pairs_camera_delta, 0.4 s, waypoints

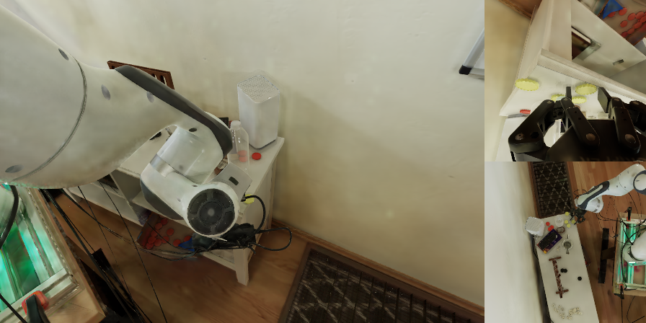R -66 101 697, -6 8 100, -99 13 -7, 46. Camera 570, -4 -71 -70

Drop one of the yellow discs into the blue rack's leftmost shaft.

position x=-2 y=-1 z=-4 rotation rx=-0.5 ry=-0.1 rz=+0.2 grip=-46
